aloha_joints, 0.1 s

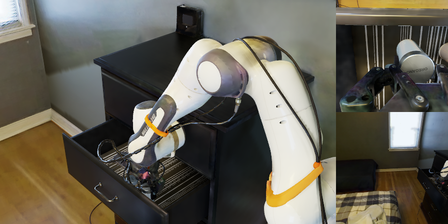R joints -4 32 3 -123 -2 154 89, 558 1 -308, -2 2 -100, 100 1 -2, 44. Camera -290 695 678, 63 -58 -52, -68 -74 0
[-0.066, 0.552, 0.055, -2.142, -0.042, 2.681, 1.560, 0.50]

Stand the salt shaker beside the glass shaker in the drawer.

[-0.039, 0.641, 0.027, -2.108, -0.061, 2.756, 1.580, 0.05]
